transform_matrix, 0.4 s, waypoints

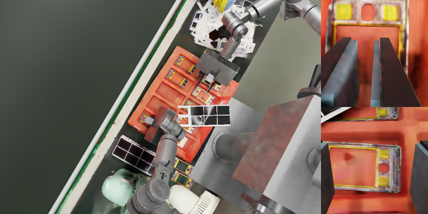R 315 -141 122, 4 64 -77, 100 -6 0, 40. L 441 108 69, 44 2 -90, 5 -100 1, 7. Camera 360 141 1268, 6 -9 -99, -87 -50 -1
right matrix: 0.045 0.998 0.037 0.315 0.769 -0.058 0.636 -0.141 0.637 0.000 -0.771 0.122; gripper: 0.040
left matrix: 0.894 0.052 0.444 0.441 0.050 -0.999 0.017 0.108 0.444 0.007 -0.896 0.069; gripper: 0.007

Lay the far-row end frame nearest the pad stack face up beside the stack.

right matrix: 0.045 0.998 0.037 0.314 0.771 -0.058 0.634 -0.142 0.635 0.000 -0.772 0.120
left matrix: 0.896 0.051 0.441 0.441 0.049 -0.999 0.016 0.108 0.441 0.007 -0.897 0.065
